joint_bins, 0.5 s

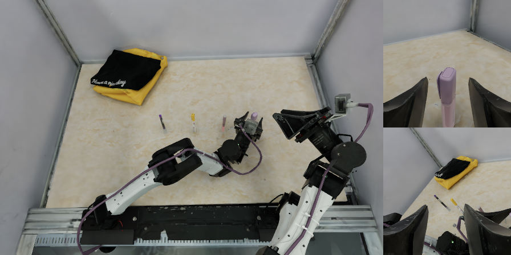R joints -37 30 32 23 -70 56, 214 -252 349, 81 57 14, 54 -65 -53, 45. L joints -66 152 91 79 -36 12, 356 -231 101, 85 -46 26, -47 -88 0, 50. Camera -162 -26 962, 49 4 -87, 0 -100 -4

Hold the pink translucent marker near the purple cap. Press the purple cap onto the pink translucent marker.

128 128 128 128 128 128 129 120 116 99 147 121 131 145
